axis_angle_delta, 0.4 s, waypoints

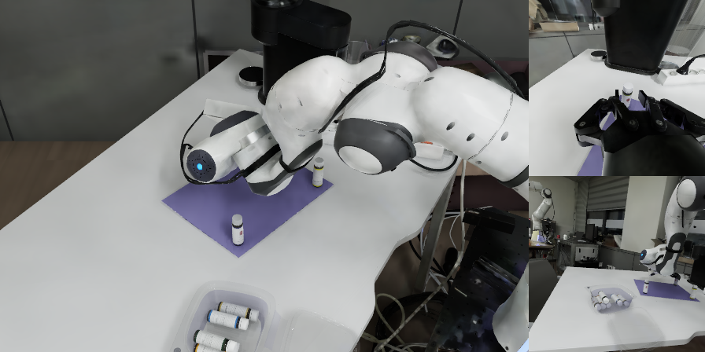R 730 -270 64, 16 -90 -41, -98 -18 0, 49. Camera 112 762 962, 38 -66 -65, -87 -50 0

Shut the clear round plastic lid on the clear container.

position: -0.1 0.8 0.5; gripper: 6.0
